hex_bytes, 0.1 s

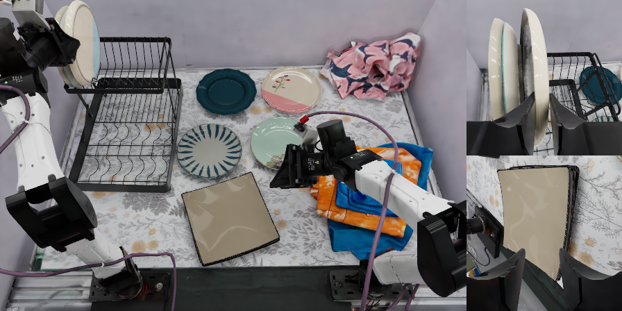R 97 829 418, -75 61 24, 66 70 28, 39. L -392 569 662, 17 19 97, 98 -13 -15, 13. Camera 964, -2 86 52, 100 2 0

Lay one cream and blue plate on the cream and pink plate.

7FB7FE8027FE80A80A941800800800800800800FFF
